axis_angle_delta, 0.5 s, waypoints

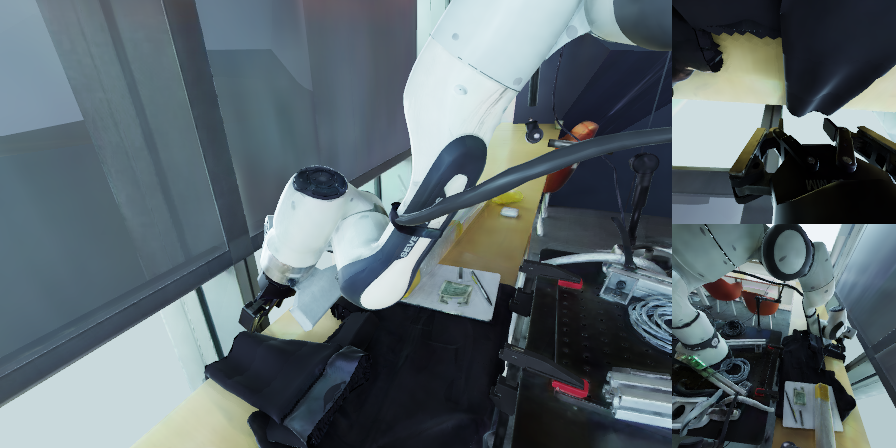R 758 257 106, 53 1 -85, -8 100 -5, 70. Camera 318 568 515, 56 -72 -41, -81 -58 -9

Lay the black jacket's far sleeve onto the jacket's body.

position: 0.3 0.1 -1.2; rotation: 0.44 0.68 0.59 1.1; gripper: 7.0
